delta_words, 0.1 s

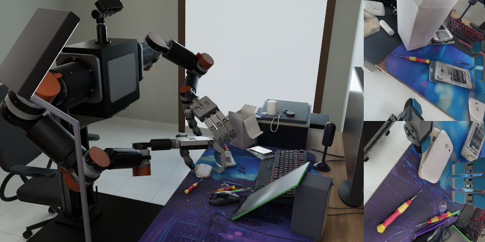R 83 721 1402, 9 98 -15, -93 14 34, 67, tips -100 -55 142, -118 -138 144, -90 -154 141, -63 -171 138. L 130 663 1622, 37 90 24, 76 -14 -64, 139, tips -104 38 147, -154 201 130, -125 218 128, -92 230 129. Camera 754, 0 34 94, 100 0 0

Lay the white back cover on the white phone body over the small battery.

R right 2 near 3 tipleft 2 open 1t500500500i500501500m500501500r500501500 L right 0 tipaway 0 open 3t500500500i500499500m500499500
